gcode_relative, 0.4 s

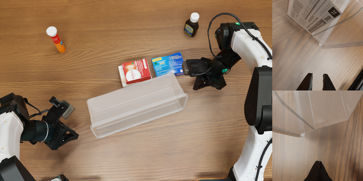R 328 -172 69, -30 46 -83, 95 10 -29, 0. L 180 231 90, 5 -61 -79, -54 -68 49, 14. Camera 28 37 923, 33 -1 -94, -3 -100 0

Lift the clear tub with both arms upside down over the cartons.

T1 G91 G1 X10.5 Y9.0 Z-1.7 A-1.1 B1.6 C7.4 S0.0
T2 G91 G1 X24.4 Y-7.3 Z-19.1 A-6.8 B-0.2 C-11.7 S2.2
